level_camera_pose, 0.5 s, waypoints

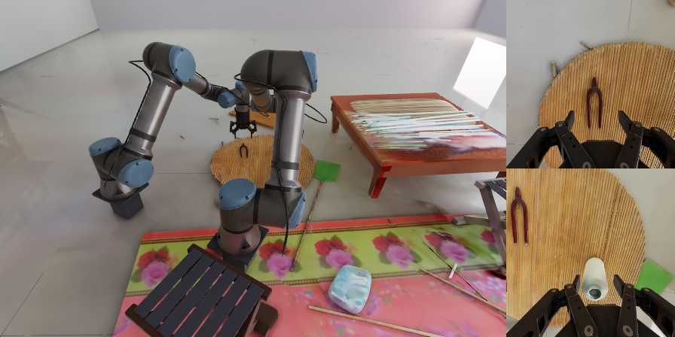R 186 788 1249, 0 100 0, 99 0 15, 69. L -58 809 1373, 0 100 0, 100 0 7, 87. Camera 908, 0 60 80, 100 0 0
R546697562500600500599500515069 L486702593500600500600500507087

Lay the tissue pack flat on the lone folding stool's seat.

R547685562500600500599500515088
